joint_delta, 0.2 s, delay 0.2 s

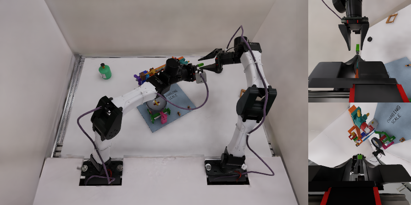R joints -6 119 120 -71 -63 52, 432 -186 284, 24 88 -42, -58 -22 -79, 35. L joints -47 113 95 7 13 54, 413 -149 279, 49 -85 -18, -61 -19 -77, 4. Camera -169 41 950, 50 1 -87, -1 -100 -1

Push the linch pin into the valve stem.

R495511512480484488499 L498485492513497506496
